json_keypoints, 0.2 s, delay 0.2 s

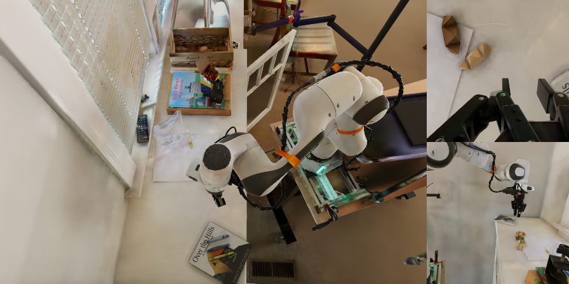R 572 119 120, 0 -3 -100, -5 100 -3, 37. Camera 657 392 1080, -13 -44 -89, -96 29 0
{"arm": {"points": [572.1, 122.4, 239.6, 573.8, 90.9, 120.4, 570.8, 147.7, 118.9]}}

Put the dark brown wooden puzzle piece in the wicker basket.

{"arm": {"points": [542.5, 47.6, 241.8, 546.8, 12.9, 122.0, 538.4, 81.0, 121.6]}}
